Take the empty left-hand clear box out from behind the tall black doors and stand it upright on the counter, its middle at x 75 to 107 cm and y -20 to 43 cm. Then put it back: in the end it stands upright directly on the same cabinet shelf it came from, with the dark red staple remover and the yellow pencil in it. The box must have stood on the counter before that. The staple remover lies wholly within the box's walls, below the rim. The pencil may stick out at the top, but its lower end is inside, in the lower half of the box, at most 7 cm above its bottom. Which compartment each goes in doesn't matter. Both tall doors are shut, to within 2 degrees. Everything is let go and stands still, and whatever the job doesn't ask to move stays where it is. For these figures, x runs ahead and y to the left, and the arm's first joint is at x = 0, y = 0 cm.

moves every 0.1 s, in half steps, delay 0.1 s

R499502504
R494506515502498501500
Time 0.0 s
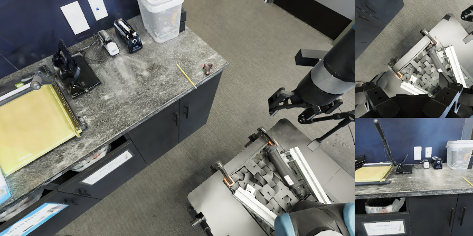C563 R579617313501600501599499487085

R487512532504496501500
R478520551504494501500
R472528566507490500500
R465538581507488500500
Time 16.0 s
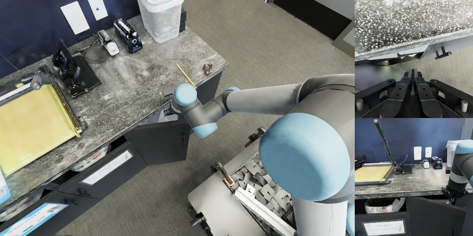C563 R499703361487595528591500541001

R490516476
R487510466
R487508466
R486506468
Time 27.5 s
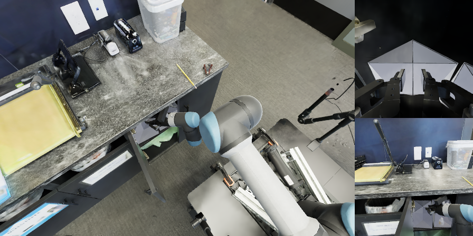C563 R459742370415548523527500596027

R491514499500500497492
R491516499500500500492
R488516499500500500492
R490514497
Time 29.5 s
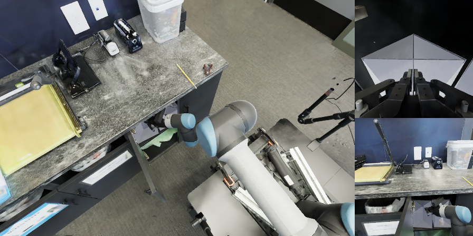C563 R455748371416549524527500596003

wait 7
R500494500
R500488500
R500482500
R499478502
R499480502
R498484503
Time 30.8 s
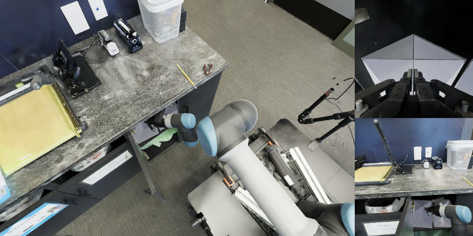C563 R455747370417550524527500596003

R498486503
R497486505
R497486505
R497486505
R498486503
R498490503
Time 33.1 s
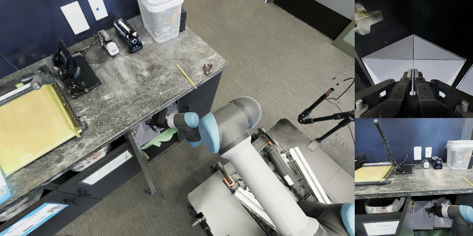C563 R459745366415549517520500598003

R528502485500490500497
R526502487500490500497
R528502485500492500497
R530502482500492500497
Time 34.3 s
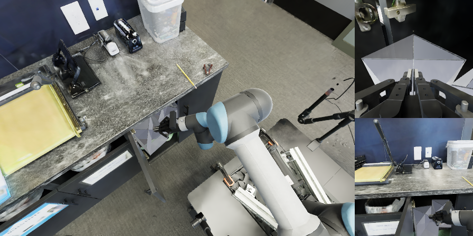C563 R471745355413549501501500600003

R530502485500490500497
R532502483500490500497
R529504486500492500497
R531504488500490500497
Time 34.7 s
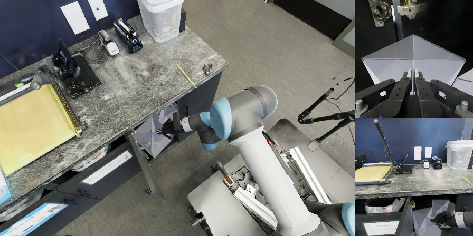C563 R476745351413548495494500600003

R531504490500488500497
R535502488500486500497
R534502487498486499497
R534502487500486497497
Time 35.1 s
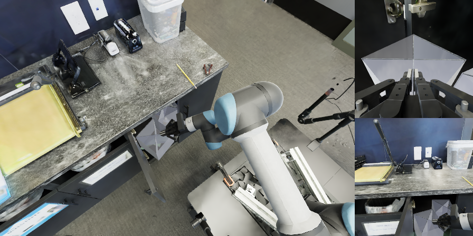C563 R481745349413548487486500599003

R533502489500486497497
R534502490500484500497
R536504491500484500497
R537504492500482500497
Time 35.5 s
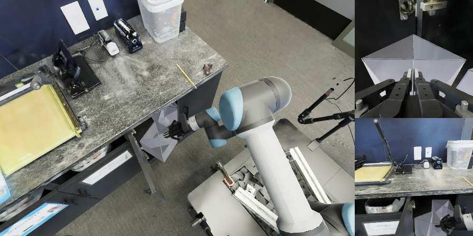C563 R486745346415549479476500597003

R537504492500484500497
R536502491500482500497
R526502494500490500497
R527498497500490500497
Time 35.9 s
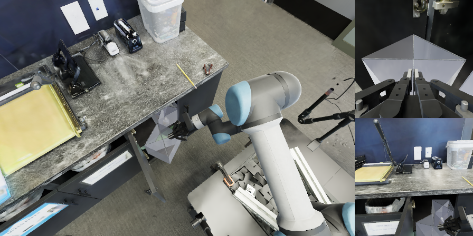C563 R491745344418548470465500594003

R530496496498490499497
R537492497498486499497
R537492497500486497497
R537492497501488498497
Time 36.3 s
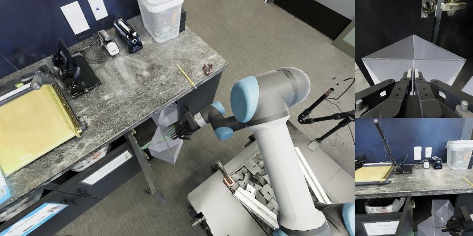C563 R496744343420548463458500591003

R538492495501488498497
R527496497500492500497
R526492499498492499497
R527488500498492499497
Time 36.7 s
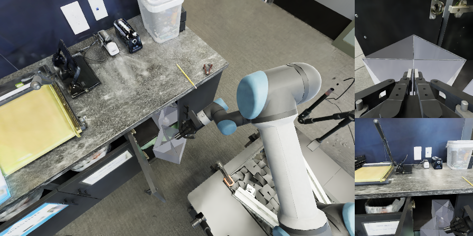C563 R501742342423549458452500588003

R533482502500490500497
R532484500500490500497
R533484499500492500497
R533484499500492497497
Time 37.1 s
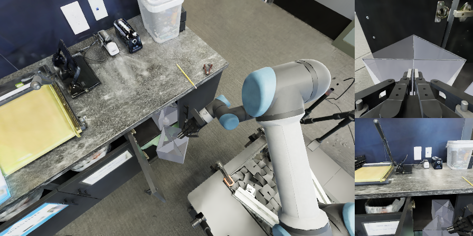C563 R505738342426548453447500585003

R529486501501492498497
R527484500498492499497
R527482500500494500497
R529480501498494499497
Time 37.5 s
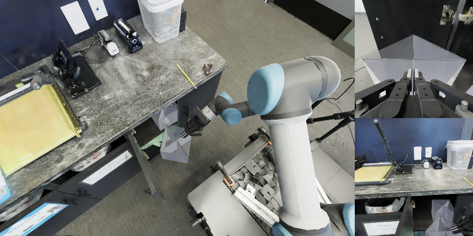C563 R510735342428548450443500582003

R530480502501492498497
R530480502498492499497
R530480502500492500497
R526484501498494499497
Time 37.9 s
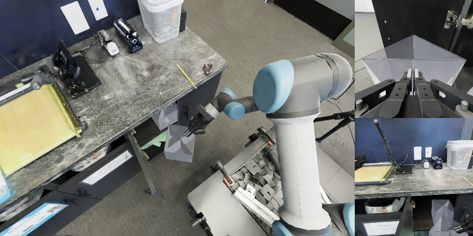C563 R514731342431549446439500579003

R516492502
R509498501
R506502502
R506502499
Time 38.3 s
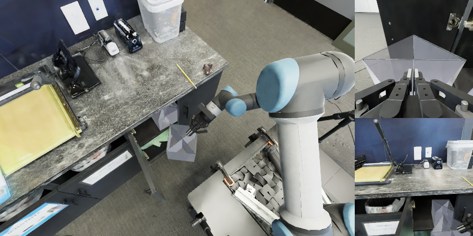C563 R516729342432549445437500578003

R506502499
R506502499
R504502501
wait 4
R502492501
R503464507500506500497
R504422515501512498497
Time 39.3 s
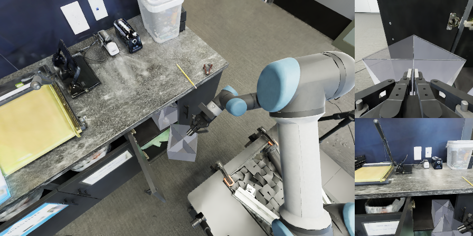C563 R517728343432549445437501578003

R508380520502518497497
R512346521502522497497
R518324513502526497497
R522312501501530498497
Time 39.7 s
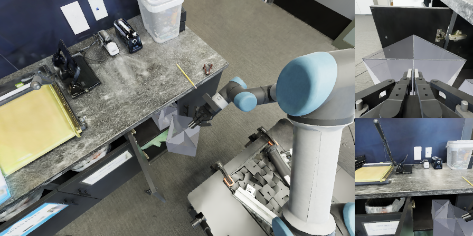C563 R519707346427550453446501584003

R525308486503532500497
R526314470502532501497
R526324457500530503497
R525344447498528503497
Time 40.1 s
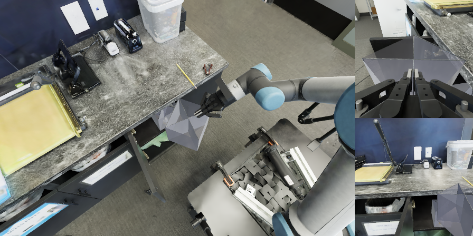C563 R523673342420551469464500593003

R523366443499526504497
R522392442500524503497
R515416447500520503497
R513440458498516503497
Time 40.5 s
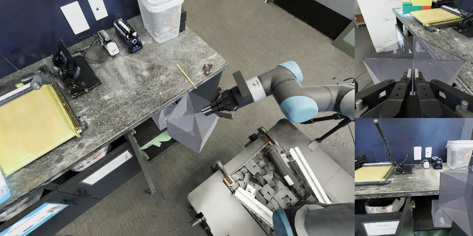C563 R527649332415550482479500598003

R507464473498510503497
R504484488
R500496497
hold
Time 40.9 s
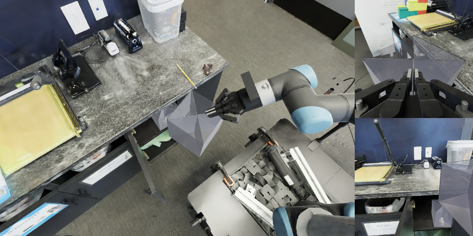C563 R529643328414549486484500599003

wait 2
R497498508
R491496530500502497497
R482492563501504496497
R472490598500508493497
R460488626501512491497
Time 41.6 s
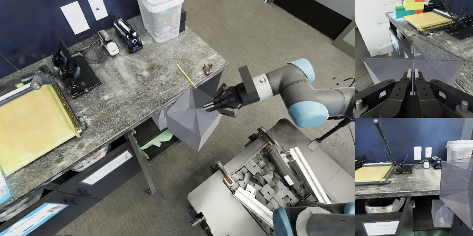C563 R527642335414550488486500599003

R446490645500514490497
R435494657500516493497
R424502662501518496497
R415508661501522498497
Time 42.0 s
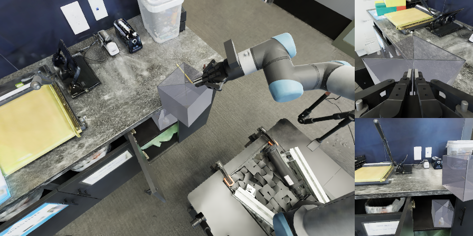C563 R518640361416554496496500600003

R407514652502522501497
R404518638500522503497
R405520619501520506497
R412522599500518507497
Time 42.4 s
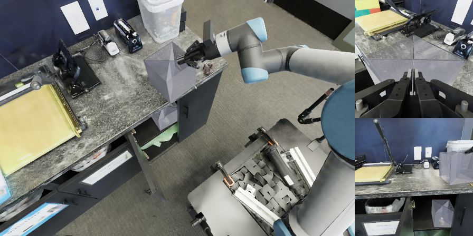C563 R502642388416553509510499600003

R426522577500514510497
R442520554500510507497
R462514532499506504497
R481508513
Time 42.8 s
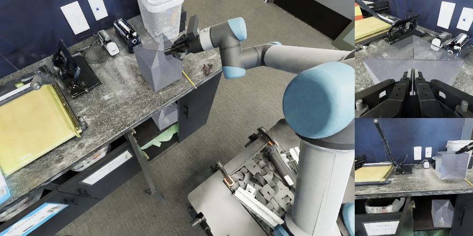C563 R489645402414549516518500598003

R493506503
R496504499
R496504499
R496504499
R497506498
R497504498
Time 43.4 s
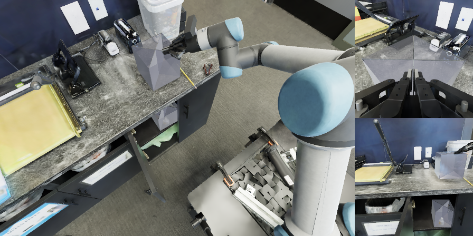C563 R488645403414549517519500598003

hold
hold
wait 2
R500512500
R500522500
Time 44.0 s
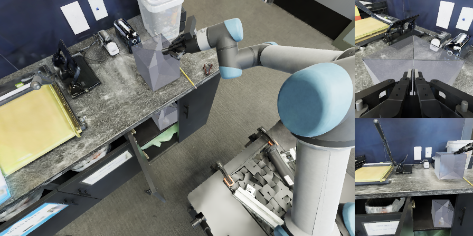C563 R488646403414549516519500598003

R500530500
R500532500
R500526500
R500518500
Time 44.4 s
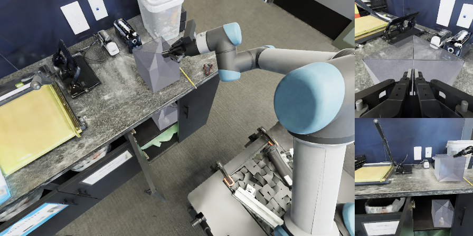C563 R488651403414549517519500598003

R501510498
R501512498
R501508498
R501506498
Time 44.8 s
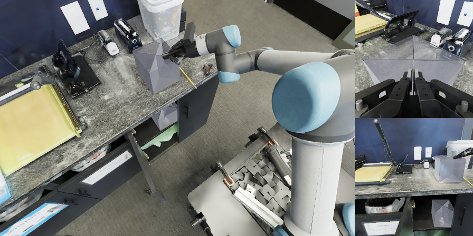C563 R488653403414549517519500598003

R501502498500500500517
R501502498500500500517
R500500500500500500517
R501502498500500500506
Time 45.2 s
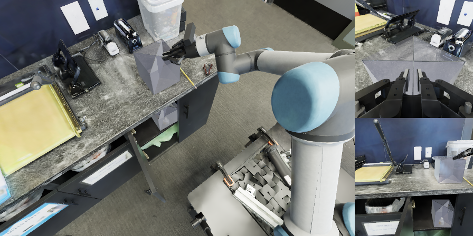C563 R488653403414549517519500598017

hold
hold
hold
hold
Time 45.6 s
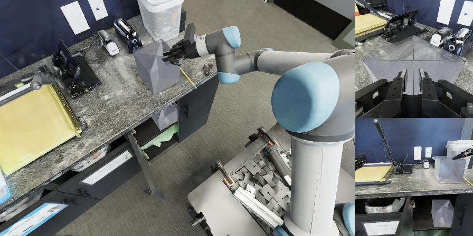C563 R488653403414549517519500598020

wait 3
R503488500500500500505
R506476499500500500505
R510466500500500500505
R511464498
R510470500
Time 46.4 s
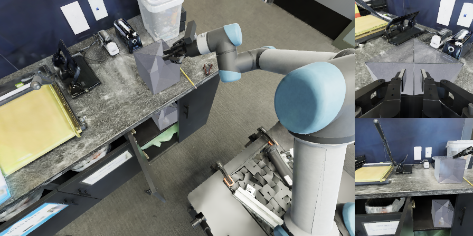C563 R489650402414549516519500598025

R508468499500500500505
R510466500500500500505
R513460499502500501505
R512460501
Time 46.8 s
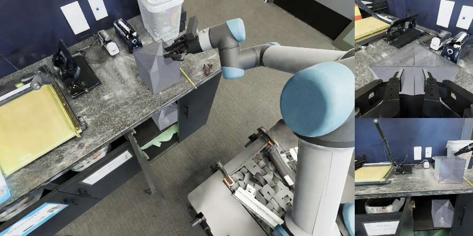C563 R490645402414549516519501598030

R510468500
R504478501
R504488501
R503490502
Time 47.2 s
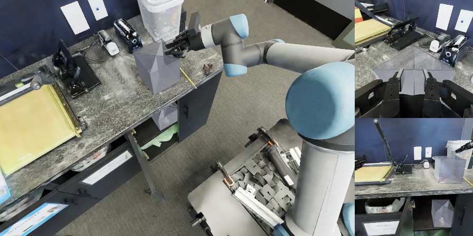C563 R491642402414549516519500598030

R502492501
R502492501
R502492501
R502492501
R500496500
hold
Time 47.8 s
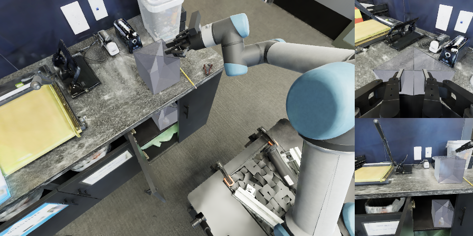C563 R491641402414548516519500598030

hold
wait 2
R503500500505498496500
R506500499510496493500
R508502496518492488500
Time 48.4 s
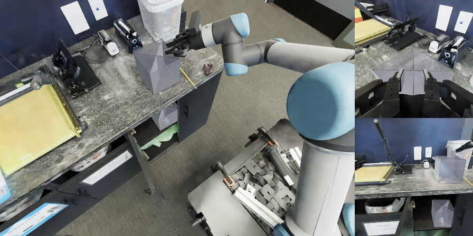C563 R492641402414549517518498598030

R509504494522490486500
R511504491529486484500
R514504488531484480500
R516506484535482478500
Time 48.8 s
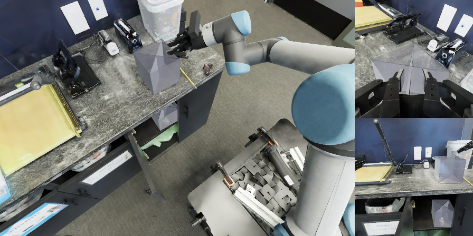C563 R494641402418554519511482598030

R517508483537480475500
R520508482540476472500
R524508480539472469500
R525508479539470469500
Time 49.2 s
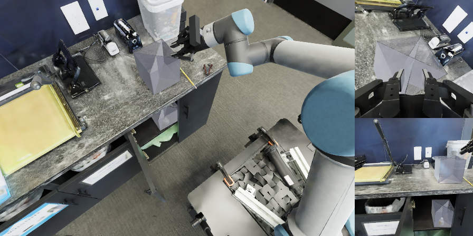C563 R498641399424561523494459591030

R527510475539468469500
R527508475539468466500
R530508475536466467500
R530508475536466467500
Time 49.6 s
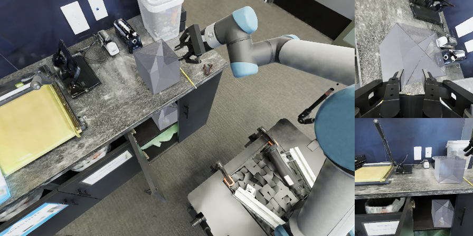C563 R503642396433570525467442575030

R531510473532464469500
R530508472529466469500
R529508474525466471500
R527506475524470473500
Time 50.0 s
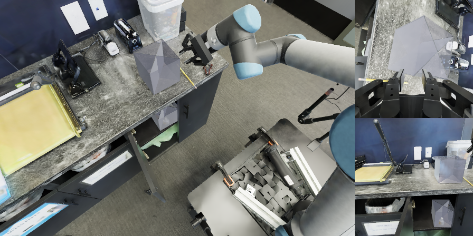C563 R509643392442577526441438552030

R526506477520472475500
R521506478517476480500
R516506482513478482500
R510506485509484487500
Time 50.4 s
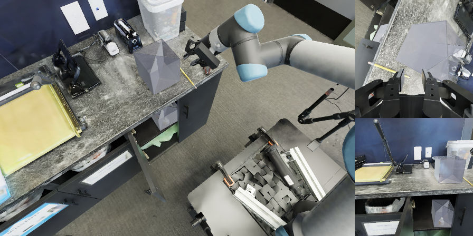C563 R514644388449581528426442533030

R507504490504490491500
R502504494
R498504496
R498502496
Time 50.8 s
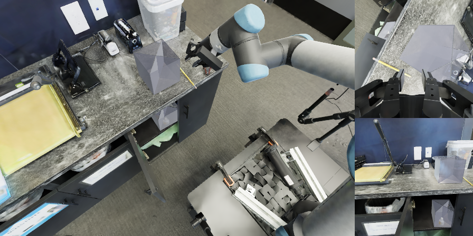C563 R515644387452583527421445527030

R498502496
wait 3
R500506500501498498500
R502514504505492493500
R504528508509484487500
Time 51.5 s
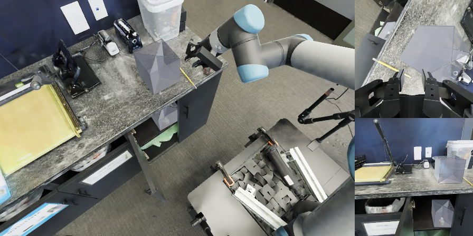C563 R515644387452583527420445526030

R506544512514474480500
R508558516519468474500
R510566517519462470500
R512572518520458465500
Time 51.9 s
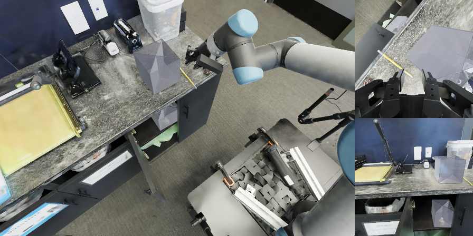C563 R516652389458586528411455508030

R513574516518454464500
R513576516518452464500
R514572515517452466500
R512568514514454466500
